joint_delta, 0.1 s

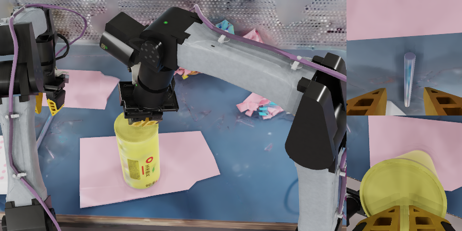R joints 60 106 106 -74 -1 45, 199 81 201, 12 25 -96, 26 -94 -21, 4. L joints 10 136 112 -87 -7 15, 365 353 35, -36 5 -93, -11 -99 -1, 32. Camera -287 -2 779, 65 2 -76, 4 -100 0

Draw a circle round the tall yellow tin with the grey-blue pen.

R498506469523500498499 L499543522489500499499
